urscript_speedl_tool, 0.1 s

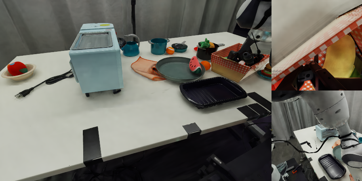R 490 346 590, -7 99 14, -99 -9 8, 64. Camera 377, -2 61 79, 100 3 0

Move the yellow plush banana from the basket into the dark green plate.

speedl(in_tool([0.000, 0.000, 0.000, 0.00, 0.00, 0.00]), a=5)
rq_move(71)
